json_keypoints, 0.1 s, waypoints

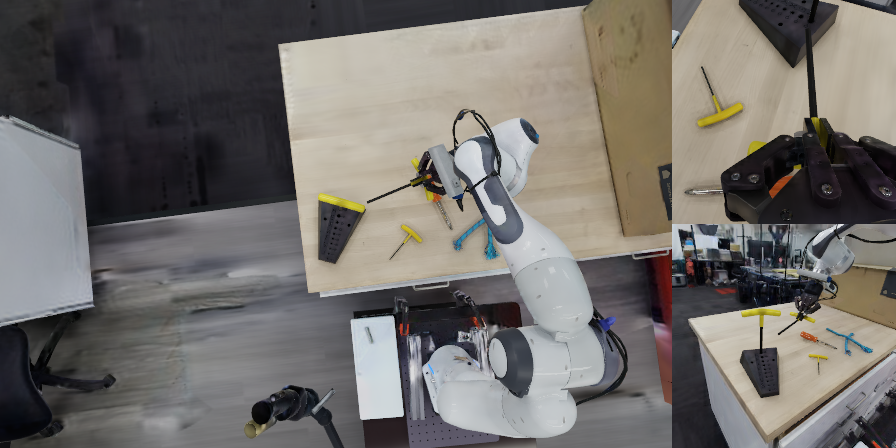R 595 89 129, -14 59 -79, 96 29 4, 12. Camera 416 339 1271, 7 -1 -100, -9 -100 0
{"arm": {"points": [612.3, 18.2, 224.6, 580.1, 84.7, 128.7, 610.3, 93.8, 130.1]}}

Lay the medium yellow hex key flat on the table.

{"arm": {"points": [657.3, 13.6, 176.7, 626.1, 92.5, 91.2, 646.0, 97.6, 91.2]}}
